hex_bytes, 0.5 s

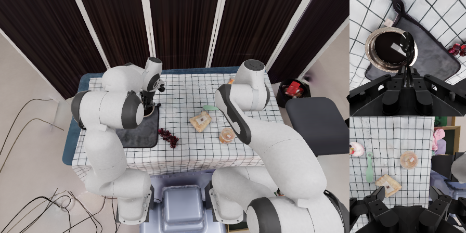R 265 828 471, -1 100 -1, 3 -1 -100, 85. L -189 1014 626, -26 93 -26, 63 -4 -78, 8. Camera 1128, -1 88 48, 100 1 0

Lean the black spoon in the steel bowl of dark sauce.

80080080080080080000076776D88D80C7A27F7FFF
